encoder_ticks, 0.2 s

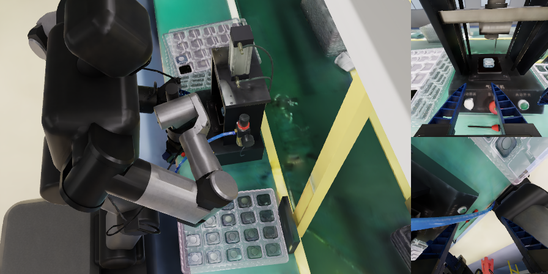R joints -60 -21 76 -116 -49 87 63, 189 60 114, 4 15 -99, -77 -63 -13, 101. L joints 36 39 -40 -125 -81 42 -7, 250 221 129, 92 3 -39, 3 -100 1, 58. Camera 141 -665 1313, 9 53 -84, 99 -16 0
1360,1804,2911,728,1494,3036,2760,101,2460,2491,1592,631,1125,2529,1966,58

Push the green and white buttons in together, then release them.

1350,1889,2962,797,1537,3089,2817,102,2513,2546,1626,580,1275,2538,2035,58
